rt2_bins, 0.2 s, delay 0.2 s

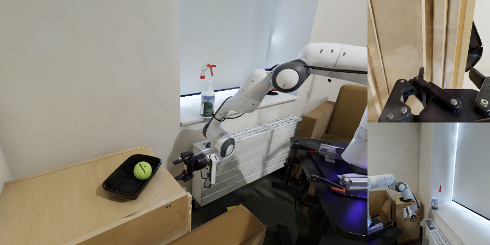R 735 97 -55, 67 74 -3, 2 2 100, 88. Camera 509 762 486, 24 -89 -39, -97 -26 0

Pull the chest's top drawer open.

0 128 128 128 128 128 128 0
